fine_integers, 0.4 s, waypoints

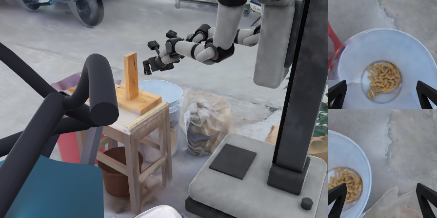R 585 -274 51, 73 -12 -67, 4 -98 22, 89. L 587 -95 40, 62 -34 -71, -48 -88 1, 90. Base. Camera -200 1161 691, 44 -75 -50, -86 -50 0
58457,-27413,5137,27051,1793,11739,8877,58657,-9498,3991,26567,-6673,10888,8951,0,0,0

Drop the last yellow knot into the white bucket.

58460,-27422,5152,27045,1789,11741,8877,57221,-8571,8599,26573,-6656,10893,9000,0,0,0
